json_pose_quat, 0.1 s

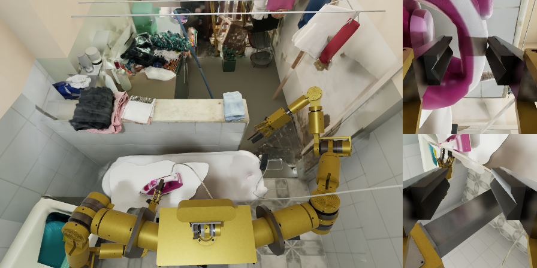R 425 -264 411, -30 71 -64, 3 -66 -75, 44. L 283 247 138, 96 -27 -3, 2 -5 100, 37. Camera -116 15 1458, 48 -1 -87, -3 -100 0
{"right": {"position": [0.425, -0.264, 0.411], "rotation": [0.406, -0.901, -0.075, 0.132], "gripper": 0.044}, "left": {"position": [0.283, 0.247, 0.138], "rotation": [0.545, 0.584, 0.420, 0.431], "gripper": 0.037}}

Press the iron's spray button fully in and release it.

{"right": {"position": [0.425, -0.263, 0.413], "rotation": [0.406, -0.901, -0.075, 0.131], "gripper": 0.046}, "left": {"position": [0.279, 0.254, 0.135], "rotation": [0.541, 0.583, 0.427, 0.430], "gripper": 0.000}}
